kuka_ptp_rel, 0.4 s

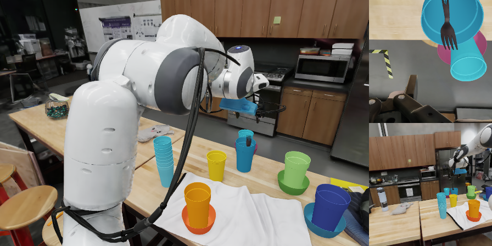R joints -32 14 27 -105 -10 143 6, 717 -88 259, 40 -5 -92, 12 99 0, 88. Camera -131 -300 660, 76 48 -43, 51 -86 -5

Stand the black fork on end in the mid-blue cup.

END
